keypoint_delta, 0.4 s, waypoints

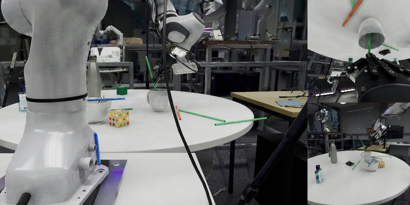R 6 123 1162, -47 74 48, -71 -1 -70, 8. Camera 262, 0 19 98, 100 0 0

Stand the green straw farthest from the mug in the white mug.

R501500501511500511485500485
